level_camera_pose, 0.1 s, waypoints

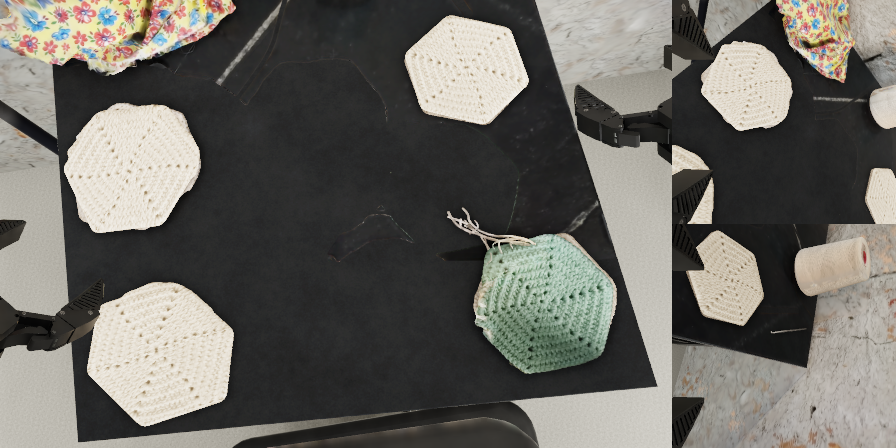R 271 717 390, -34 58 74, 91 1 41, 108. L -338 690 174, 23 76 61, 79 22 -57, 97. Camera 853, -6 96 28, 100 6 0
R568679347466558574591501541108 L416673294523576561579522443097

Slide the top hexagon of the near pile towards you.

L413679288522584550571521433097
